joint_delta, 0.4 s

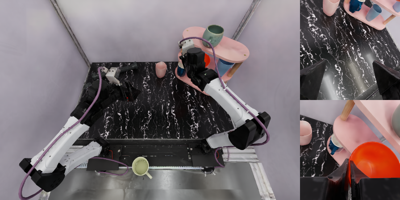R joints 26 82 79 -17 30 -16, 420 -203 339, 96 -10 -28, 3 -91 42, 4. L joints -34 50 55 -22 3 -24, 246 115 311, 76 -57 -29, -44 -80 41, 87. Camera -136 21 855, 51 0 -86, -2 -100 -2

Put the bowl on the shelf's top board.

R441446645256471544496
